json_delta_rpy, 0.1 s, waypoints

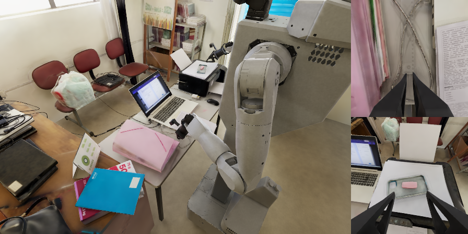R 539 -625 293, 76 13 -64, 18 -98 0, 71. L 372 81 32, 37 0 -93, 1 -100 0, 13. Camera -76 785 939, 42 -62 -66, -82 -57 1

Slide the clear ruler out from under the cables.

{"right": {"position": {"x": 0.1, "y": -0.1, "z": 0.0}, "rotation": {"roll": -0.2, "pitch": 0.3, "yaw": 0.3}, "grip": 0.80}, "left": {"position": {"x": 17.4, "y": 1.3, "z": -1.4}, "rotation": {"roll": -0.3, "pitch": -0.2, "yaw": 0.3}, "grip": 0.02}}
